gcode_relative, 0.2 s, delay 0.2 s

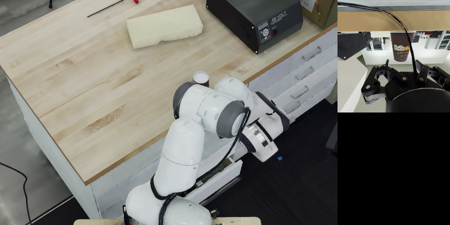R 562 -161 274, 79 59 14, -60 80 3, 88. Camera -568 3 1777, 56 0 -83, -1 -100 0

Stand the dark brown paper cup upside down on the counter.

G91 G1 X0.5 Y0.0 Z0.3
